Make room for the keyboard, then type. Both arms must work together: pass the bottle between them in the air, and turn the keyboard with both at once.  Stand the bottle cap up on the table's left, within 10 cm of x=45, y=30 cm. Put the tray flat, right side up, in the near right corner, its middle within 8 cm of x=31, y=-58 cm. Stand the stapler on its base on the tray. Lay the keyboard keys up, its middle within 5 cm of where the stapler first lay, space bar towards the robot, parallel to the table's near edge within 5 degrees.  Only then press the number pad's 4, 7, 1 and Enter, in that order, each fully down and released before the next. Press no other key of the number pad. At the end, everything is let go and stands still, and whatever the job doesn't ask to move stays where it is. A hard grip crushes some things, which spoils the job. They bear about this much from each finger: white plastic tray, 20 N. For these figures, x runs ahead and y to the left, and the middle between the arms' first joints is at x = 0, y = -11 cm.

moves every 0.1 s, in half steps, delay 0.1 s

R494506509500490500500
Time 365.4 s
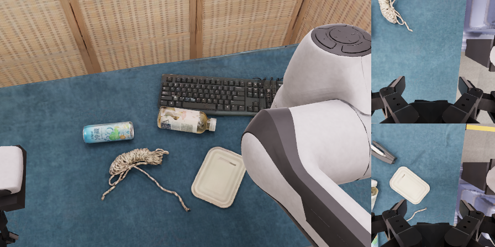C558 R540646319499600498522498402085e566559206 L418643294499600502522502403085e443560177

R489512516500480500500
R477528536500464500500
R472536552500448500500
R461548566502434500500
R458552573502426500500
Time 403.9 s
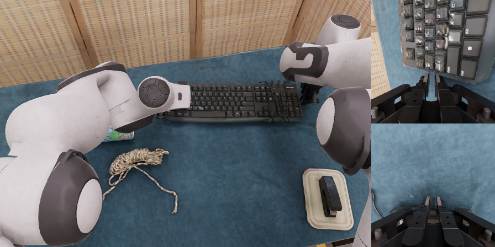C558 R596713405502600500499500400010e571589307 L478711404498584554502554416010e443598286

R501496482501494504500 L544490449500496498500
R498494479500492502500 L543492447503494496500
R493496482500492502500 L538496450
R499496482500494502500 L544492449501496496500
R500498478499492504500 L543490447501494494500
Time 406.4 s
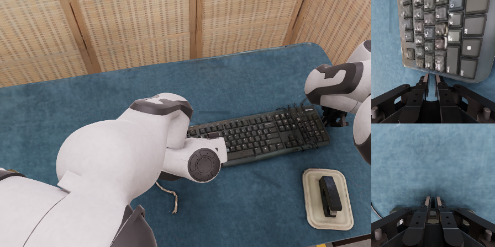C558 R611716387502600501517500401010e577582300 L495714364487583554517555418010e462580269

R482500499 L520498500
R482500499 L520498500
R482500499 L520498500
R482500499 L520498500
R482500499 L520498500
R482500499 L520498500
R482500499 L520498500
R482500499 L520498500
R482500499 L520498500
R482500499 L520498500
R486500501 L516498499
R491500502 L511498498
R499488504499500504493 L503488496
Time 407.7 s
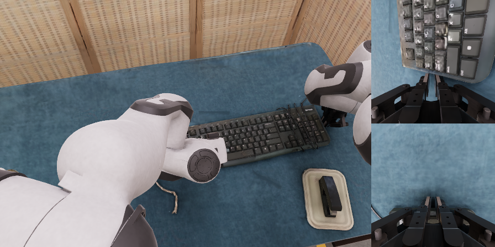C558 R611716387502600501517500401010e577581300 L495714364488583554517555418010e462579268

R509476508499500504493 L493478495
R509454506498504500492 L487452492498502498509
R508442501496508497500 L482436488496502499509
R491452496492526488500 L476428477486500497522
R480470496487542483500 L473430469478500496516
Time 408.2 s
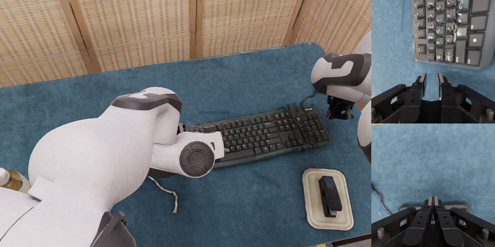C558 R612707388502600499510499401001e576579298 L493703363490584553517554418021e457573263

R470490496482552476499 L463432458468500496530
R468496498482560474499 L460432454464500495521
R474496497481564472499 L461434446463502493531
R472496497481564472499 L463430446463502491522
R472494499480564474499 L461432450463502491530
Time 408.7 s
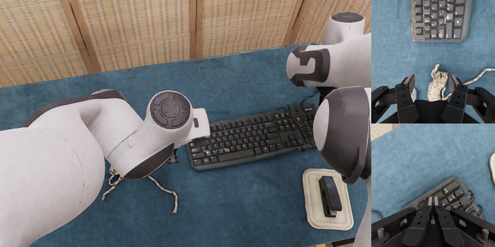C558 R603704387518595476450488414001e563583303 L482683352495596526520526406064e444561249

R470496498482564474499 L464432453463502493521
R468496498482564474499 L471442460469502494512
R467494500480564474499 L476452467475502493500
R467494502482560478499 L488476479485500495500
R471494503484556479499 L494490489493500497500
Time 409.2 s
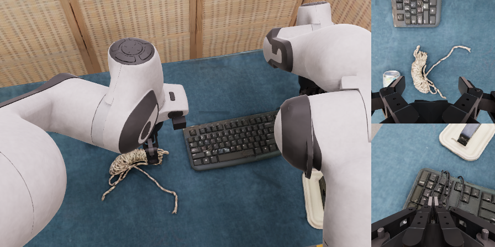C558 R593704386517585450409495460001e557596312 L474669343500600501520501402085e441556240

R482496501489542484499 L503498494
R487496502492526490499 L503500494
R498496500496512497499 L501500496
R502496498 L501500496
hold
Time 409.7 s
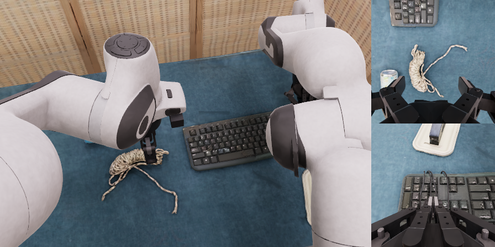C558 R590704386512580442402501481001e557605316 L474669343500600500520500402085e441556239

hold
hold
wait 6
R500508490
R500516480
R502524470
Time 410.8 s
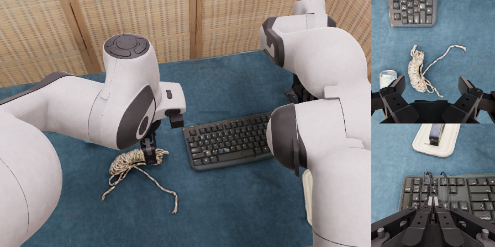C558 R590704384511580441402500481001e557604316 L474669342500600500520500402085e441556239

R500524465
R500520478
R501514492
R504514503
R502518502
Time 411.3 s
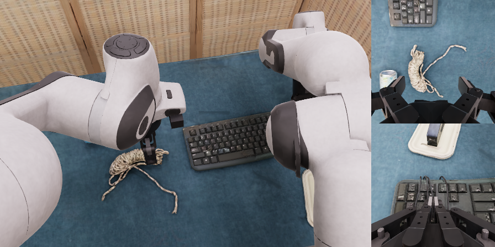C558 R590709379511580441402500481001e556601314 L474669342500600500520500402085e441556239

R502518502
R501512504
R499506504
R499506504
R499506504
R499506504
R499506504
R501506504
R501506504
R499506504
R499498504
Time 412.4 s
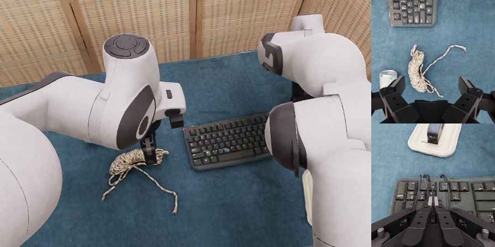C558 R590711379512580441402500481001e556602315 L474669342500600500520500402085e441556239

R501492504
R499484514
R496478520
R496486524
R496500520
R500512510
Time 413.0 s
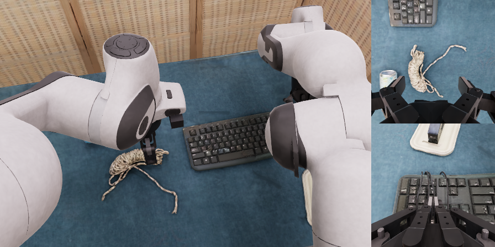C558 R589708383512580442402501481001e556604315 L474669342500600500520500402085e441556239

R499514504
R500512500
R500514500
R500512502
R500508502
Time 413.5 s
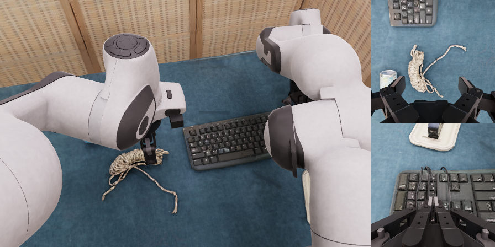C558 R589711384512580441402500481001e556606316 L474669342500600500520500402085e441556239

R500506502
R500506502
R500506502
R500506502
R500506502
R500506502
R500506502
R500506502
R500500502
R500492502
R502484490
R504478476
R508486457
R511498451
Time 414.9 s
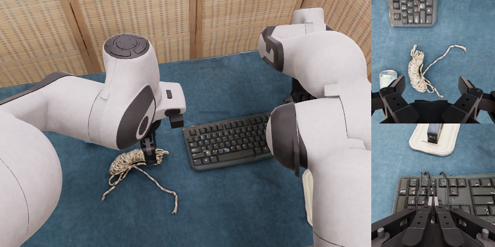C558 R590708380511580441402500482001e556602315 L474669342500600500520500402085e441556239

R509506461
R506502479
R501504494
R500510498
R502516498
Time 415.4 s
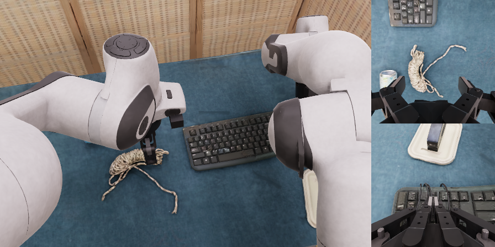C558 R591709375511580442402500481001e555597312 L474669342500600500520500402085e441556239

R502516500
R502510500
R500506502
R500506502
R500506502
R500506502
R500506502
R500506502
R500506502
R500506502
R500506502
R500498502
R500490502
R514484501
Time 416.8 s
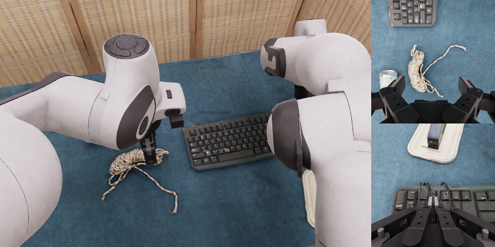C558 R591711375512580442402500481001e556598313 L474669342500600500520500402085e441556239

R529478499
R549486499
R557496501
R557502503
R552500504
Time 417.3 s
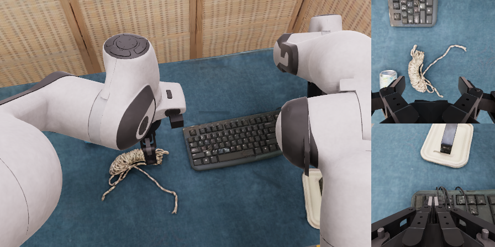C558 R601708375511581442402500482001e559598313 L474669342500600500520500402085e441556239

R532498502
R516498501
R502506498
R502512500
R502514500
